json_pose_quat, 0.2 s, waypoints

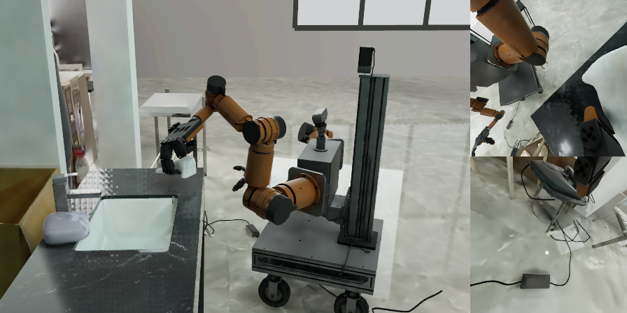R 661 -517 -498, 72 15 -68, -15 99 5, 150, tips -94 -46 167, -184 -207 115, -161 -231 111, -37 -91 42, -19 -109 35. L 496 615 80, -15 -17 -97, -36 93 -11, 66, tips -89 63 157, -126 151 146, -99 165 142, -37 91 42, -18 109 35. Base. Camera -329 2229 774, 32 -88 -34, -94 -34 0
{"right": {"position": [0.661, -0.517, -0.498], "rotation": [0.395, -0.061, 0.915, 0.054], "gripper": 0.150, "thumb": [-0.094, -0.046, 0.167], "index": [-0.184, -0.207, 0.115], "middle": [-0.161, -0.231, 0.111], "ring": [-0.037, -0.091, 0.042], "little": [-0.019, -0.109, 0.035]}, "left": {"position": [0.496, 0.615, 0.080], "rotation": [0.091, 0.180, -0.977, 0.072], "gripper": 0.066, "thumb": [-0.089, 0.063, 0.157], "index": [-0.126, 0.151, 0.146], "middle": [-0.099, 0.165, 0.142], "ring": [-0.037, 0.091, 0.042], "little": [-0.018, 0.109, 0.035]}, "base": [0.000, 0.000, 0.000]}

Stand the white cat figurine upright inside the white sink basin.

{"right": {"index": [-0.184, -0.206, 0.116], "middle": [-0.160, -0.231, 0.112], "ring": [-0.038, -0.091, 0.042]}, "left": {"position": [0.495, 0.627, 0.081], "gripper": 0.063, "little": [-0.019, 0.109, 0.035]}}
